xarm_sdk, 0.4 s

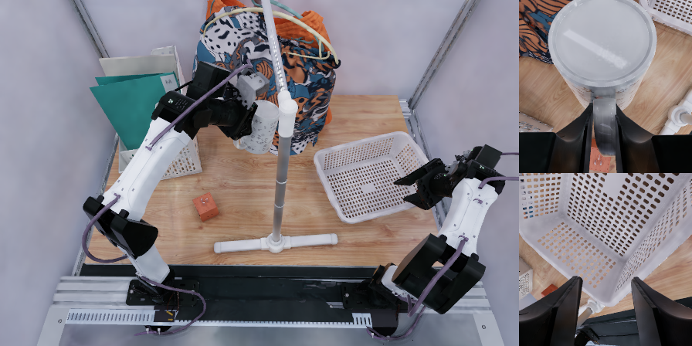R 251 -372 182, 54 21 -82, -64 -53 -56, 45. L 350 64 323, 49 -59 -65, -78 -63 -2, 15. Camera -168 22 956, 52 1 -86, 1 -100 -1
right.set_servo_cartesian([250.5, -372.1, 181.8, -145.8, -8.7, -56.0])
right.set_gripper_position(463)
left.set_servo_cartesian([349.8, 64.1, 323.3, -178.5, -49.6, -52.1])
left.set_gripper_position(149)

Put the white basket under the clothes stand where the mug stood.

right.set_servo_cartesian([229.4, -420.0, 146.4, -164.3, 7.4, -70.8])
right.set_gripper_position(471)
left.set_servo_cartesian([345.8, 64.1, 307.4, -180.6, -46.4, -51.1])
left.set_gripper_position(0)
